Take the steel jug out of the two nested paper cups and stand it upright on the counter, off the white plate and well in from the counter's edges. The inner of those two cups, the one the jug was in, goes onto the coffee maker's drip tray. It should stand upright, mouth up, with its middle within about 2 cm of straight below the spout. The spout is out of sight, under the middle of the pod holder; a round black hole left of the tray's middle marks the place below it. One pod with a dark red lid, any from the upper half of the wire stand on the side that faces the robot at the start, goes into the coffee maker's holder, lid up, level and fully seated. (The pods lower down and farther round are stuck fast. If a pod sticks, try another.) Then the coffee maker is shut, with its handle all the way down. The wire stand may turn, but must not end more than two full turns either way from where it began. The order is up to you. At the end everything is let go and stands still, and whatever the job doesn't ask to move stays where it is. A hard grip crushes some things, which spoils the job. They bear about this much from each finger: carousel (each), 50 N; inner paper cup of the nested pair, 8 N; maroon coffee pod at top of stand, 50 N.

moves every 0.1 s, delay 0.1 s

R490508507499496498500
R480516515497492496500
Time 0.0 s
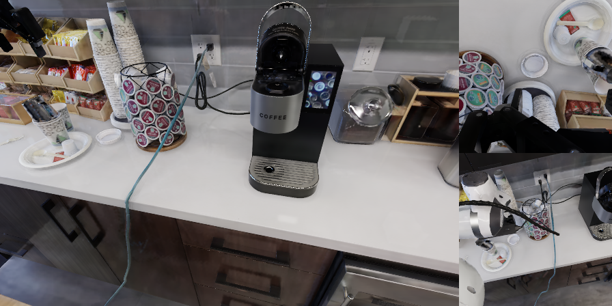C537 R376531399493597525403488519089e351452267

R472522521496488494500
R469526526496486492500
R470526530496485491500
R473524530496485491500
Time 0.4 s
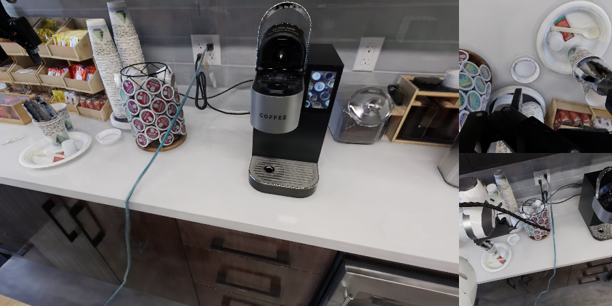C537 R368538402494598521401492510089e351452272

R473523531496485491500
R473523531496485491500
R473523531497485491500
R472523532497485491500
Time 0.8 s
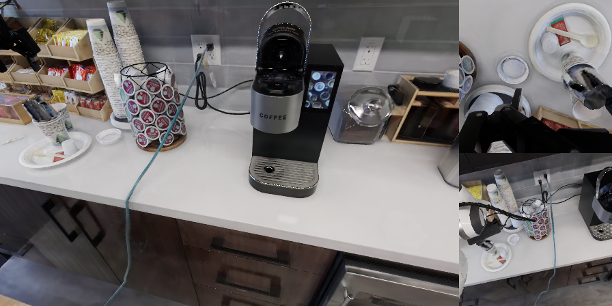C537 R358545409499599516400500496089e352452282

R471524532496485491500
R472523532496486492500
R471523533496486492500
R471523533496486492500
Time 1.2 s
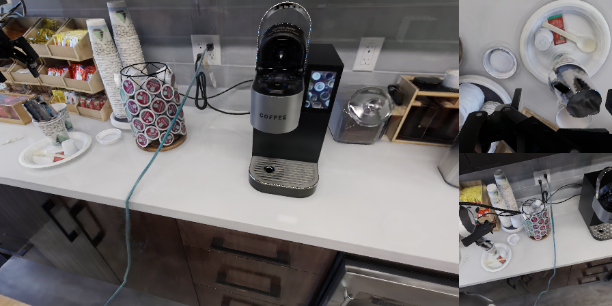C537 R348553415505599512402507481089e351453293

R473522531497487492500
R480516524498491494500
R484513521498493495500
R487510518498494495500
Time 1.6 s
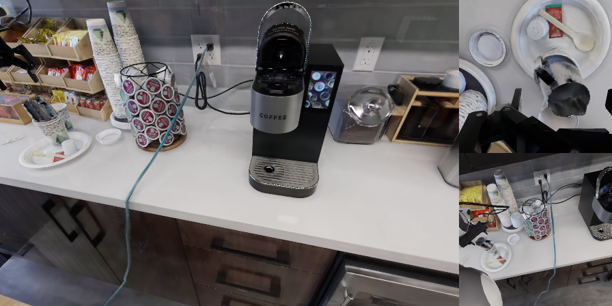C537 R340560422510599509406512468089e351455303

R488508517498494495500
R489507514498495496500
R490506512498496496500
R493504510498497496500
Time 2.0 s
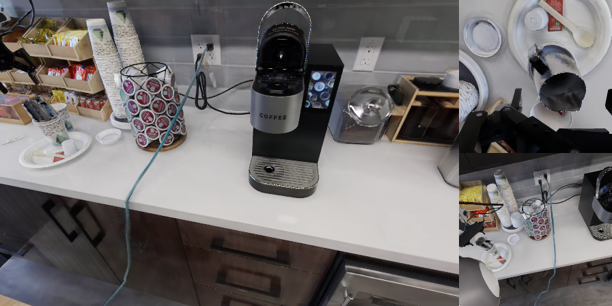C537 R336563426512599509409514462089e350457309

R494503509498497496500
R494503508498497496500
R494503508499498496500
R495503507499498497500
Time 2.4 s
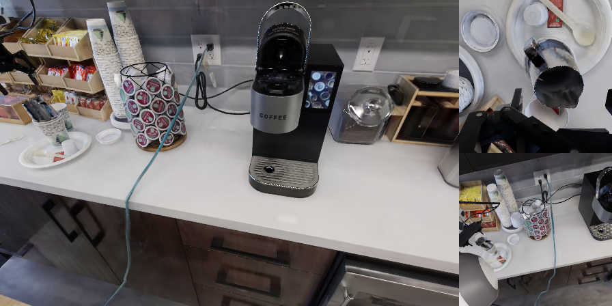C537 R334565427514599508410516459089e350459312

R497501505499499497500
R499500504
R501498503
R501497502
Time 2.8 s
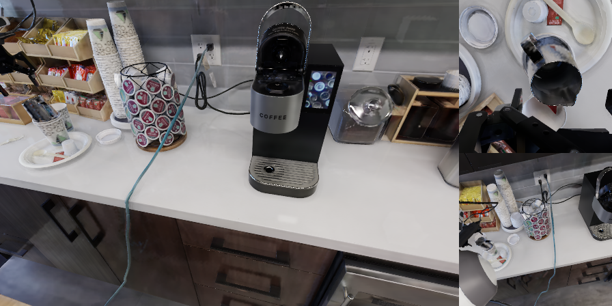C537 R332566429514599508411516457089e349459313

R501497501
R501498501
R500498501
hold
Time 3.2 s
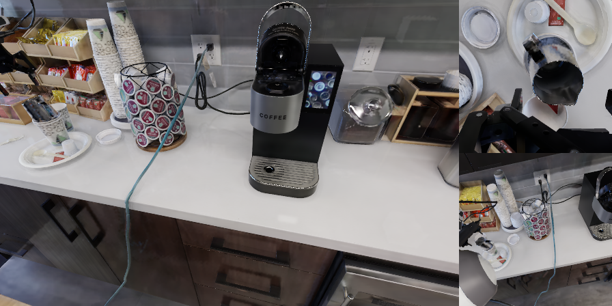C537 R333565429516598508411517457089e349460314

hold
hold
hold
hold
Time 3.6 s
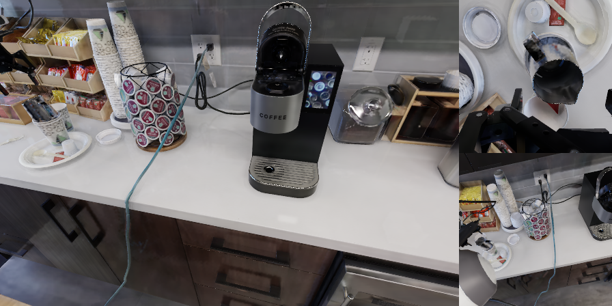C537 R332565429516598507411518457089e349460314

hold
R503512501
R505521501
R506528502
R506529503
R507526503
R507521502
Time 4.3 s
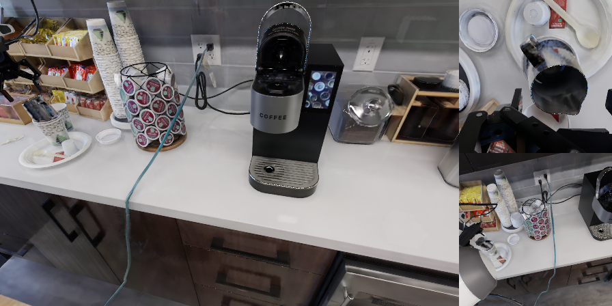C537 R333572429517598505412518457089e349461318

R506516501
R506513500
R506512500
R506512500
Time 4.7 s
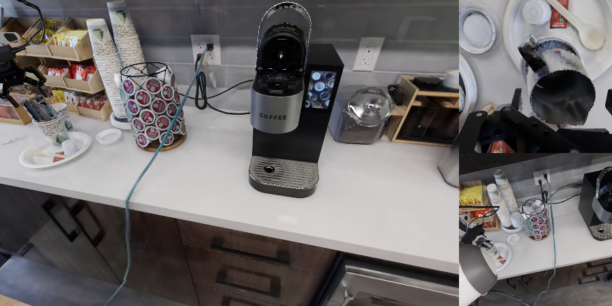C537 R334577430517598505412518457089e350463320

R506512500
R505510500
R505507500
R504504499
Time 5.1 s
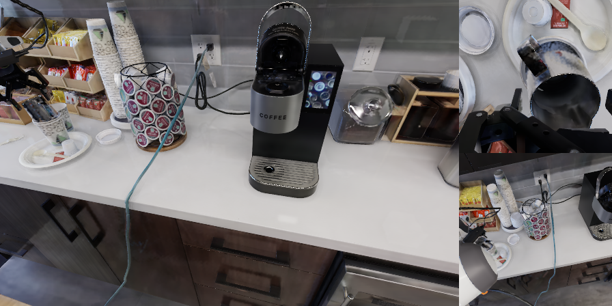C537 R334579430517598505412518457089e350463321

R504503499
R504502499
R504502498
R504500497
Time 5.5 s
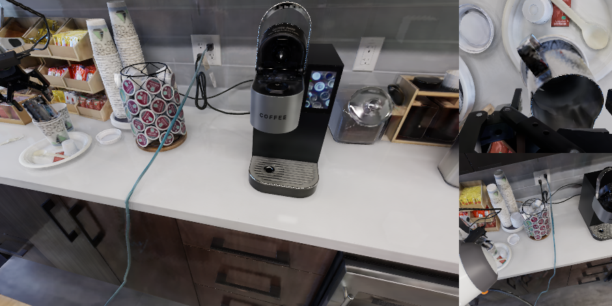C537 R334580431517598506411518457089e350464321

R503498497
R502496497
R501496498
R500496498
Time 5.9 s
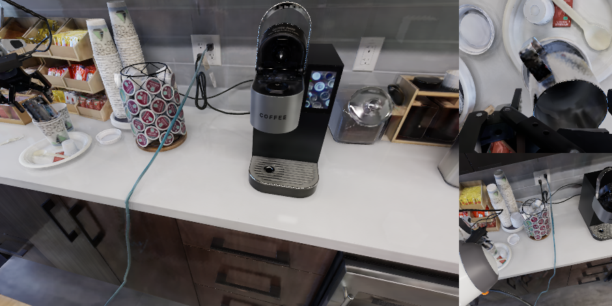C537 R335581430516598507411518457089e350463321

R500498499
hold
hold
hold
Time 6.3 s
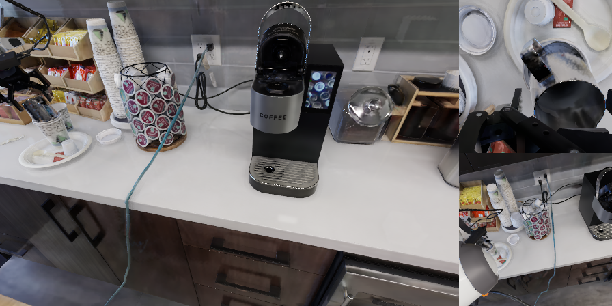C537 R335580430516598508411518458089e350463320

R499501501500500500472
R499501501500500500472
R499501501500500500476
R499501501500500500486
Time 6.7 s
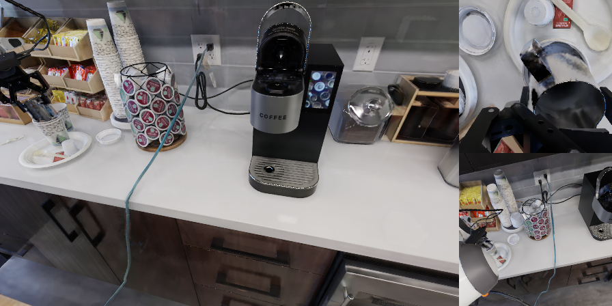C537 R335580430516598508411518457071e350463320

R499501501500500500494
R499501501500500500494
R499501501500500500494
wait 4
R499489501
R499477501
R499456501
R499436500
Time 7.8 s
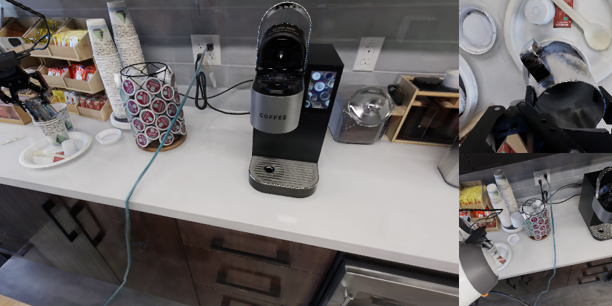C537 R336579430517598508411518458067e350462319

R499443498
R497459495
R496479494497499503490
R495492493497499503490
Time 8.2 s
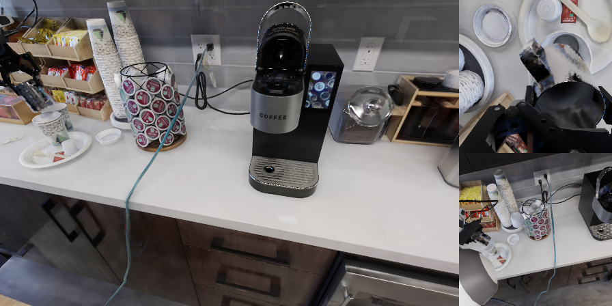C537 R336565431519598510411521459067e350460315

R495497495497499503490
R496496495497499503490
R497496496497499502490
R498495498
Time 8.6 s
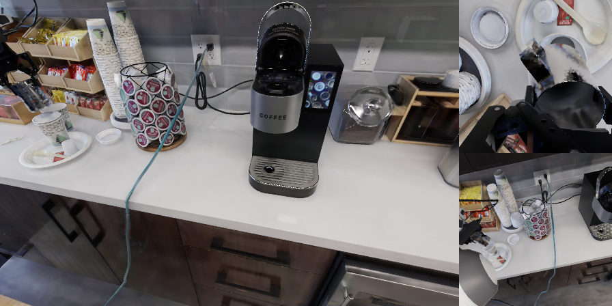C537 R336565430517598508411519458067e350460314

R499495500
R499496501
R500498501
hold
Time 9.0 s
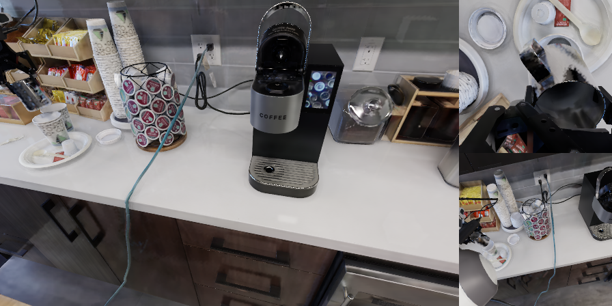C537 R335564430516598507411518457067e350460314

hold
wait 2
R486504498501505502490
R472508496502511504490
R461511495503515505490
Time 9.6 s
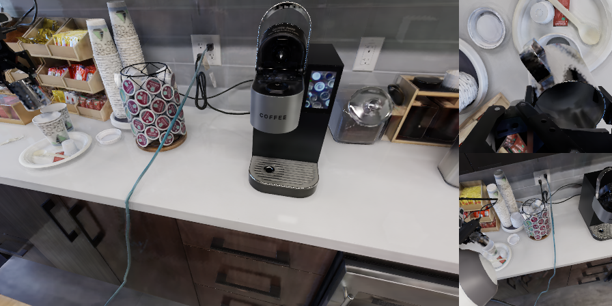C537 R334563430515599507411517458067e349460314

R454515494504518506490
R450518494505519506490
R451520495505519506490
R452521496505519507490
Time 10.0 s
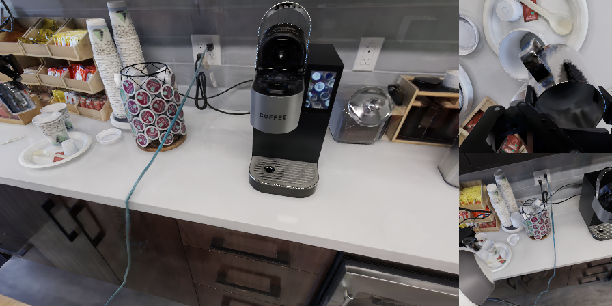C537 R321565427511599507405513473067e348460314

R452521497505520507490
R453520498505519507490
R456526498505518507490
R457532497505517506490
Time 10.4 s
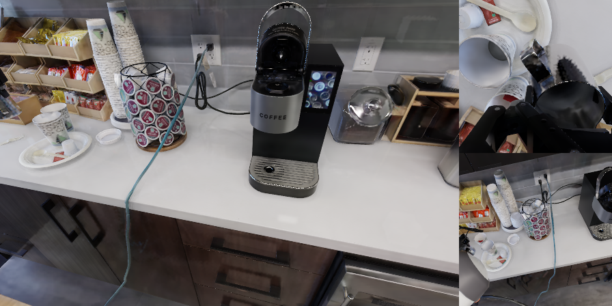C537 R308569425506599509401507490067e345461315

R460537497504517506490
R470545498504514505490
R479551500503510503490
R488552501503507502490
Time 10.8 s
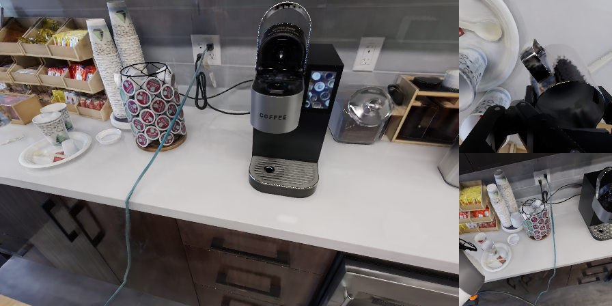C537 R297578423502599510400501503067e343463319

R495550503503505500490
R498545504503503499490
R500538504503502498490
R499532504503502498490
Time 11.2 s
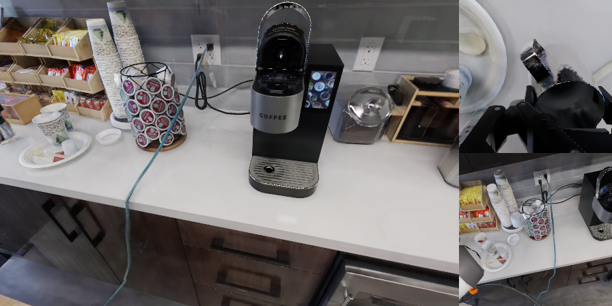C537 R295591423500600510400499507067e342466324

R499526504503502498490
R499522503503501498490
R499516504503501499490
R500515504503501499490
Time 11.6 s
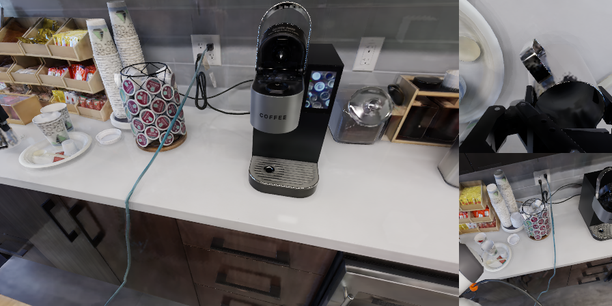C537 R295597423500600509400499508067e341469328

R500514504504501498490
R500516503503501498490
R499517503503501498490
R499517502503501499490
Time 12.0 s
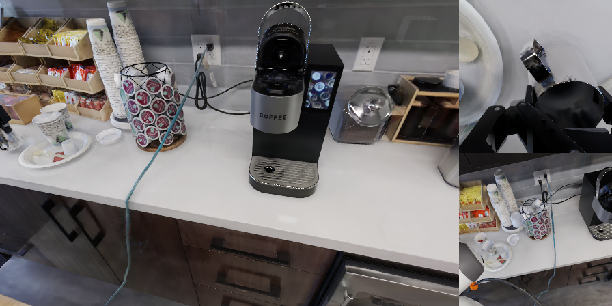C537 R295599423500600510400499508067e341470329

R499514503503501499490
R500511503503501498490
R500508503503501498490
R500507503503501498490
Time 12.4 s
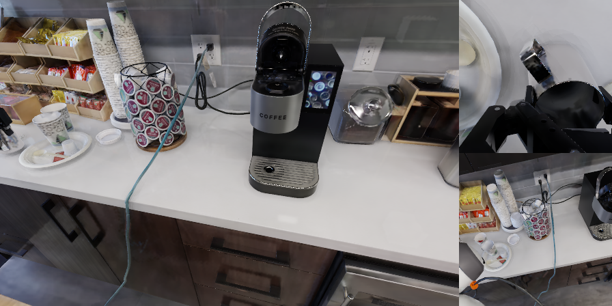C537 R295602423500600510400499508067e340471330

R499506503503501498490
R499506503503501498490
R499506502503501499490
R499505501
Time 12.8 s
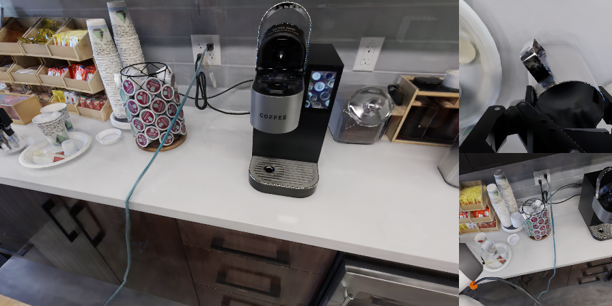C537 R295602424501599511400500508067e340471330

R501504500
R502501499
R502500498
R501500498
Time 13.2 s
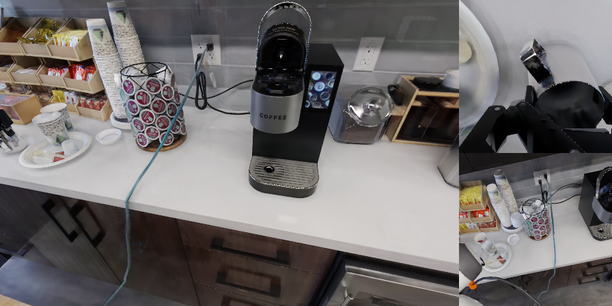C537 R294603424501599513400500509067e339472330

R501500498
R501500498
R501500498
R501500498
R501500498
R501500498
R501500498
R501500498499500500522
R501500498499500500522
R501500498499500500521
R501498500500500500511
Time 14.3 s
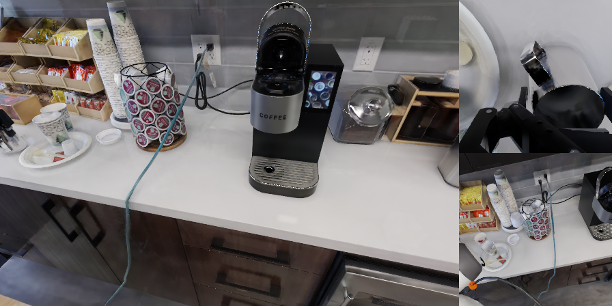C537 R294604423501599513400500508083e339471330

R500497502
R500497502
R500497502
R500497502
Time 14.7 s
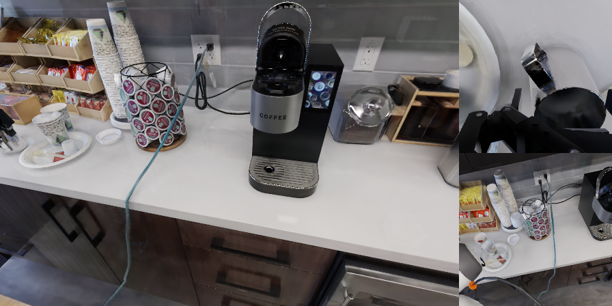C537 R295604423501599512400500508089e339471330

R500498501
hold
hold
hold
